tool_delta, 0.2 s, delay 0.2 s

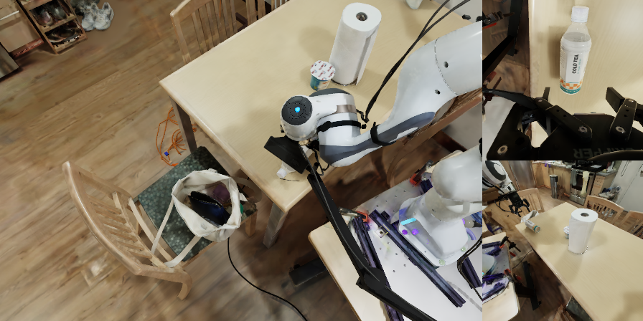R 202 924 541, 22 93 30, -78 -2 63, 88. Camera 1075, 0 89 46, 100 0 0

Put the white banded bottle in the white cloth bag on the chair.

R522506501503502501500
